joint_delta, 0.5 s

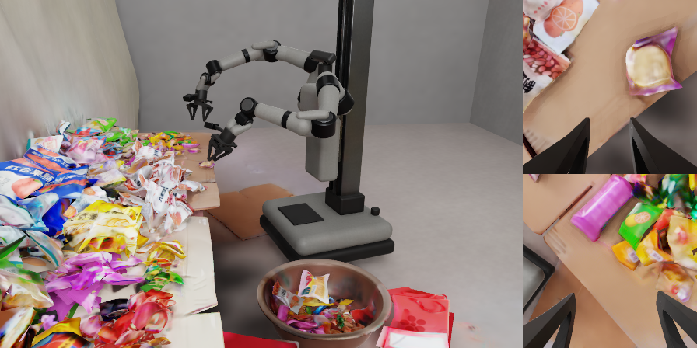R joints -108 48 -113 -63 68 34 -54, 461 -366 108, 19 17 -97, 65 -76 0, 67. L joints -48 49 -40 -122 39 68 -12, 513 118 62, 52 -24 -82, -75 -58 -31, 33. Camera 901 1768 613, -31 -88 -34, -94 33 0

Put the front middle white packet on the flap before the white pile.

R500500500500500500500499 L409654301465117259405501
